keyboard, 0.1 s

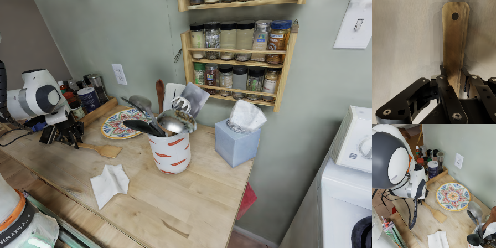R -539 517 609, 0 100 0, 29 0 96, 22. Camera 530, -5 59 81, 100 9 0

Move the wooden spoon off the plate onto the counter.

> f1 w1 x22
